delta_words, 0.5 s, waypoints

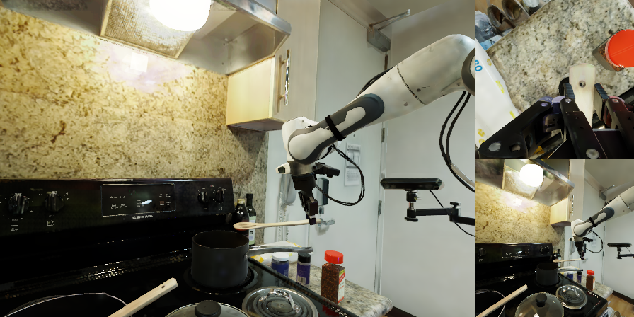R 260 186 828, 25 96 14, 3 14 -99, 25. Camera 418, 0 -1 100, 100 -5 0

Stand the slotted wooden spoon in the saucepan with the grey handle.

R left 133 up 35 away 23 tipaway 8 ccw 31 tipright 13 close 25
